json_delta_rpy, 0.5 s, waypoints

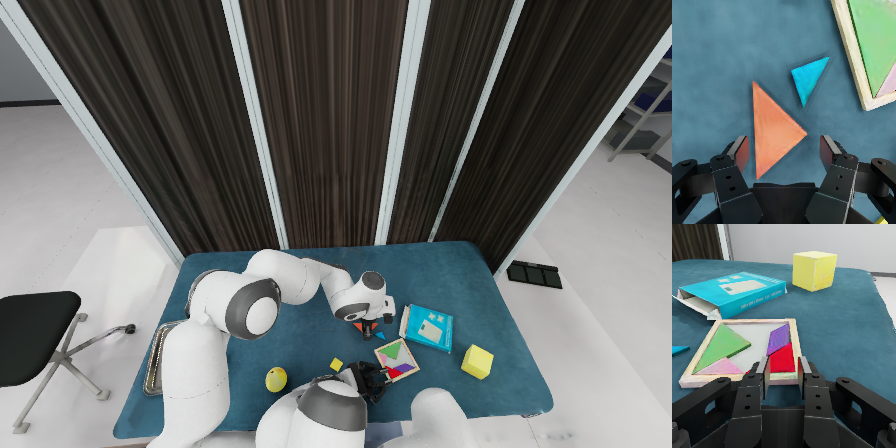R 242 -180 25, 30 -89 -35, -95 -32 0, 26. L 414 -125 30, 0 1 -100, -100 1 0, 63. Camera -47 -15 1090, 69 -1 -72, -2 -100 -1

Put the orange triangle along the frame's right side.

{"right": {"position": {"x": -2.4, "y": 14.6, "z": -25.9}, "rotation": {"roll": 3.9, "pitch": 1.5, "yaw": 0.5}, "grip": 0.30}, "left": {"position": {"x": 1.1, "y": -6.4, "z": -12.2}, "rotation": {"roll": -0.9, "pitch": 0.3, "yaw": -0.4}}}
